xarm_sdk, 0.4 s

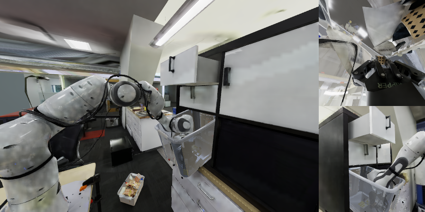R 649 -76 32, -27 -30 -91, 66 -75 5, 25. Camera 228 -465 523, 49 86 -15, 87 -49 1
arm.set_servo_cartesian([648.8, -76.5, 32.0, 177.0, 23.8, 40.5])
arm.set_gripper_position(246)

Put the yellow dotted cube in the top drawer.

arm.set_servo_cartesian([658.1, -66.3, 50.3, 176.8, 18.9, 42.2])
arm.set_gripper_position(5)
